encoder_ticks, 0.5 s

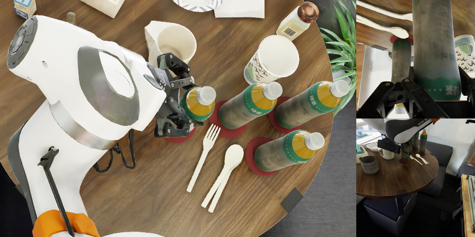R joints 33 30 -20 -91 -40 96 122, 630 -14 142, -7 -79 -61, 100 -9 0, 60. Camera 446 202 848, 22 -24 -95, -6 -97 24
2419,2384,1825,1009,1590,3146,3438,60

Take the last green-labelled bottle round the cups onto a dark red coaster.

2419,2384,1825,1002,1590,3151,3438,27
